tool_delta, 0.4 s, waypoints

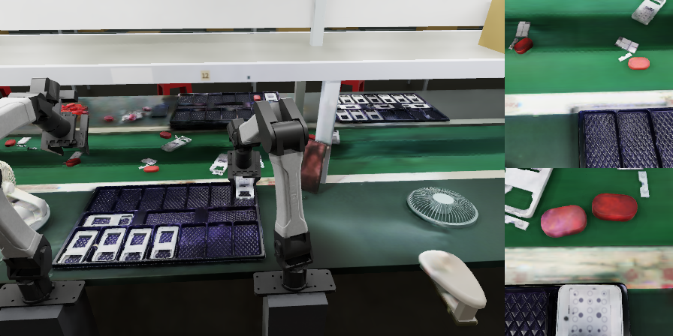R -29 634 1046, -2 81 59, 100 -1 4, 56. L -529 460 942, -2 67 74, 100 -1 3, 73. Camera 677, 0 48 88, 100 0 0

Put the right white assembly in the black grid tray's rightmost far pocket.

R494498493502501499459 L500500500500500500500
